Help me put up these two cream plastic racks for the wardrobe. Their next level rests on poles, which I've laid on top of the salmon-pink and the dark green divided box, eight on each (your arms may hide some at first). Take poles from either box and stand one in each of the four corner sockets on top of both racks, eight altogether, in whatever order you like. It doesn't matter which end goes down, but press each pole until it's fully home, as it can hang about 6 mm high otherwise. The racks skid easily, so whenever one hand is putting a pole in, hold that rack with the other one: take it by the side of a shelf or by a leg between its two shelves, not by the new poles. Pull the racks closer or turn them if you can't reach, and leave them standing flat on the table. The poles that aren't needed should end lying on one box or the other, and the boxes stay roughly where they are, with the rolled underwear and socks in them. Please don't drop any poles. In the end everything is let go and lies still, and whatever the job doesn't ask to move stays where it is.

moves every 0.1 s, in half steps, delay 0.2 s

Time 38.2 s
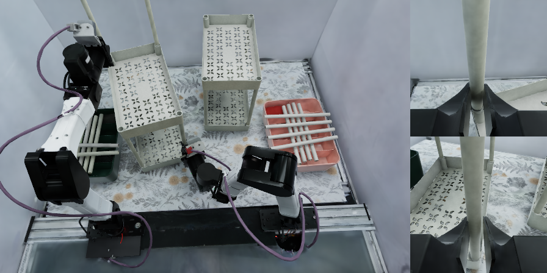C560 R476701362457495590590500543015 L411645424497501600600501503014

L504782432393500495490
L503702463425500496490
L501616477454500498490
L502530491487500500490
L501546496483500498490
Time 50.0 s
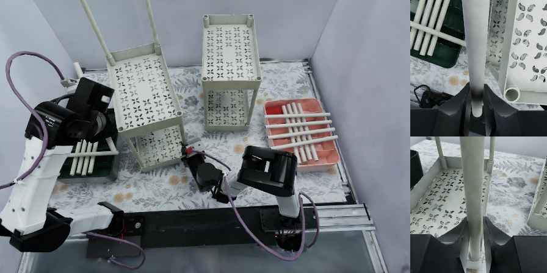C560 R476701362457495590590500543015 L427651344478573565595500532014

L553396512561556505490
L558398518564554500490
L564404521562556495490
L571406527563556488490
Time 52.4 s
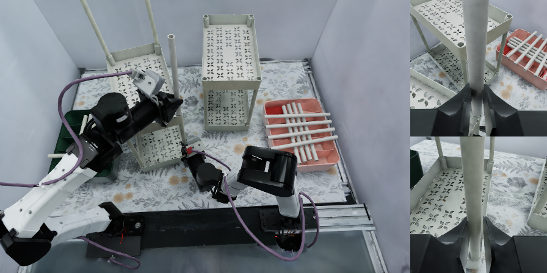C560 R476701362457495590590500543015 L480635361567506574574500433014

L498464499511500491490
L498472499508500494490
L497482497505500497490
L497488497
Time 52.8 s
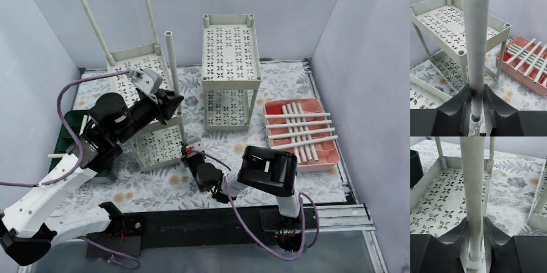C560 R476701362457495590590500543015 L480632361567501574574500433014

L497492497
L497494497
L497494497
L497496497
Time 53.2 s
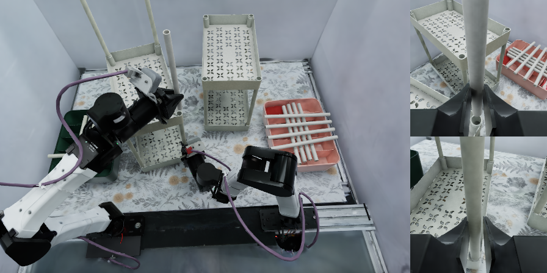C560 R476701362457495590590500543015 L480631361567500574574501433014

L498496499
hold
hold
L500504500
L500508500
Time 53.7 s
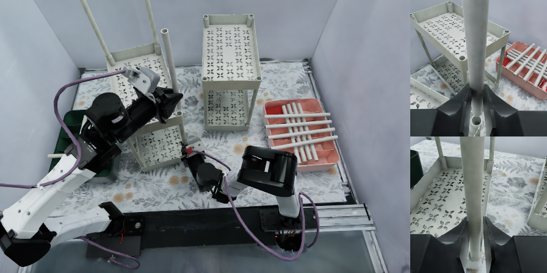C560 R476701362457495590590500543015 L480630361567499574574501433014

L500508500
L500508500
L500508500
L500506500
L500506500
L502504501
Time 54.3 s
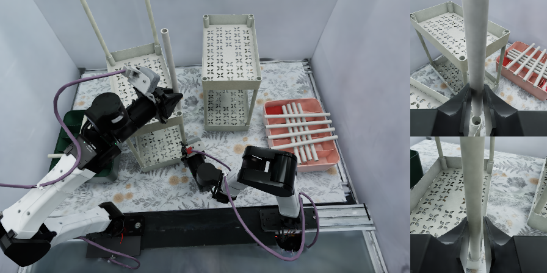C560 R476701362457495590590500543015 L480630361567499574574501433014

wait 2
L496508502498498499490
L492512503497496500490
L492522503
L495534503
L497546503
L500546506
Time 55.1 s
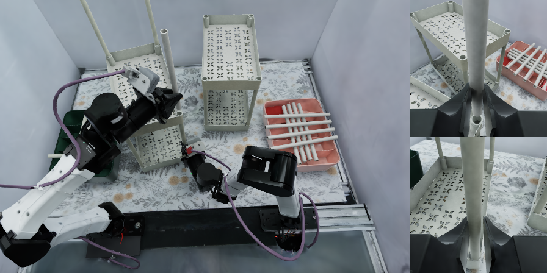C560 R476701362457495590590500543015 L479632360567500575575501433014

L500536506
L500526506
L499524504504498495490
L499532504
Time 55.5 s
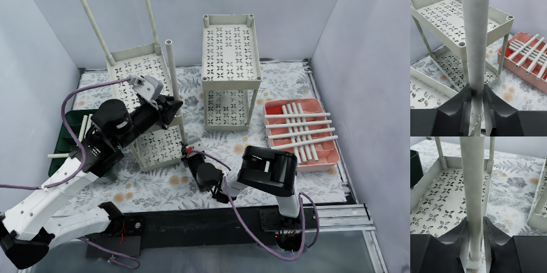C560 R476701362457495590590500543015 L479638361566502575575501434014

L502542504
L502552504496500502490
L502548504495500503490
L502544501493500505490
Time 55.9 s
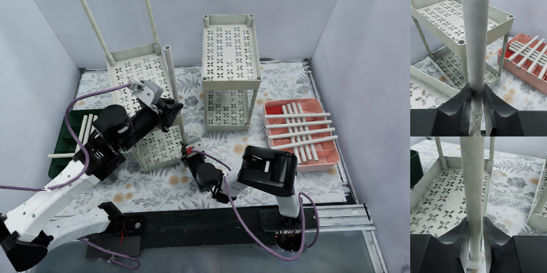C560 R476701362457495590590500543015 L479643361566502575575501434014

L498556499484500513490
L497568497479500519490
L498566499480500517490
L498564499481500516490
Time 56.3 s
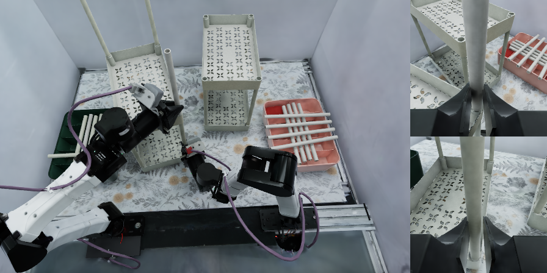C560 R476701362457495590590500543015 L479643360566501575575500434014

L499564502481500516490
L499564502481500516490
L499564502481500516490
L500564500481500516490
L500564500481500516490
L498562499483500514490
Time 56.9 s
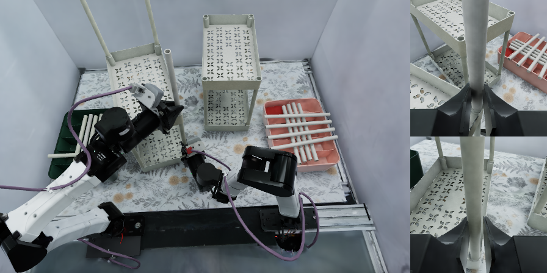C560 R476701362457495590590500543015 L479644360566501575575501434014

L498556499484500513490
L498552499487500512490
L498550499487500512490
L497548497487500512490
L495546496488500511490
L489626488467500529490
L481708479445500548490
L463780457423500568490
L441842433401500587490
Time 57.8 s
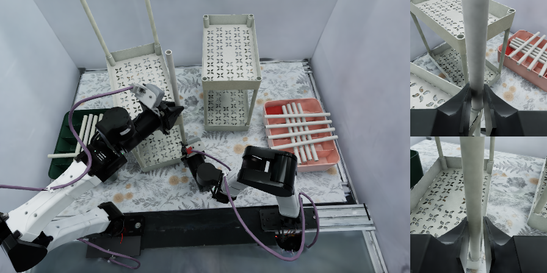C560 R476701362457495590590500543015 L479644360566502575575501434014

L438838431400500588490
L435832428399500590490
L457760449421500570490
L477688472444500549490
L486610485467500529490
L497532497489500509490
L497538497488500511490
L498542496488500511490
L497544497487500512490
L497544497487500512490
L497544497487500512490
L498544496487500512490
L498544496487500512490
L497544497487500512490
L498520499497500503490
L497494500507500492490
L498496499507500492521
L502504501504500495521
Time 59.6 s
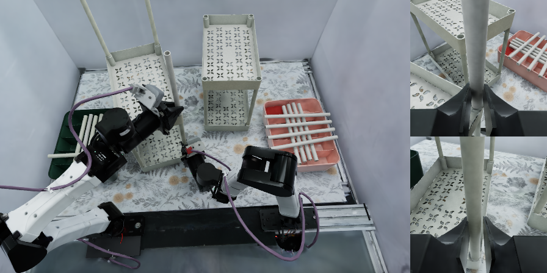C560 R476701362457495590590500543015 L479644360566501575575500434014

L504504501503500497520
L503470503511500491500
L502458501512500489500
L500460503512500489500
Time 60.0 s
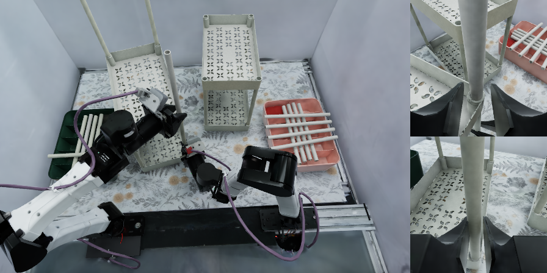C560 R476701362457495590590500543015 L479650360566507575575501434034

L502460501512500489500
L494456492512500489500
L486454483512500489500
L459450465508496491500
L437450451505492494500
L403462453490478505500
L378474463480464514500
